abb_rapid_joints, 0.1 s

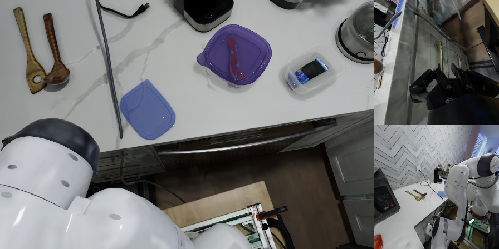R joints 27 32 39 -132 -67 101 45, 297 281 -116, 49 -61 -62, -74 8 -67, 39. Camera 136 -28 763, 26 -7 -96, -26 -96 0
MoveAbsJ [26.7,32.5,39.2,-131.7,-67.2,100.6,45.4], vmax, fine, tool0;
g_MoveTo 38.5;

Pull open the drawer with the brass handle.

MoveAbsJ [27.5,32.5,39.0,-130.3,-67.5,98.7,45.5], vmax, fine, tool0;
g_MoveTo 37.8;
